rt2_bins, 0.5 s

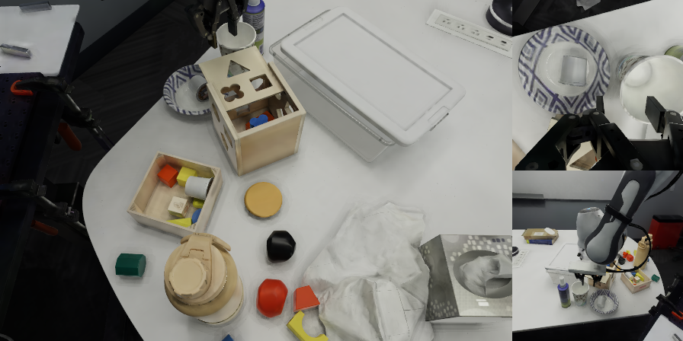R 491 235 139, -1 1 -100, 76 65 0, 50. Camera 530 -327 612, 2 46 -89, 100 -6 0

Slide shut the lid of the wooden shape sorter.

0 146 82 128 128 128 128 109
